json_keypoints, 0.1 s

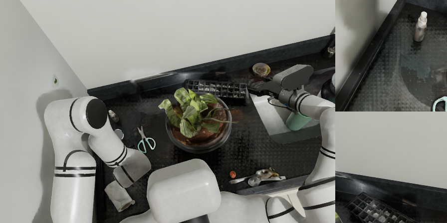R 431 -326 246, 79 21 -57, 27 -96 2, 62. L 332 208 116, 48 24 -84, 42 -91 -1, 52. Camera 1 1 960, 49 1 -87, -18 -98 -11
{"right": {"points": [336.1, -351.5, 314.9, 420.4, -287.0, 245.5, 442.3, -366.0, 247.1]}, "left": {"points": [274.4, 180.3, 217.6, 347.2, 175.9, 115.7, 317.1, 241.0, 116.8]}}

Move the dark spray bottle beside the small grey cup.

{"left": {"points": [302.0, 182.7, 225.7, 376.4, 179.1, 124.9, 344.6, 243.5, 124.8]}}
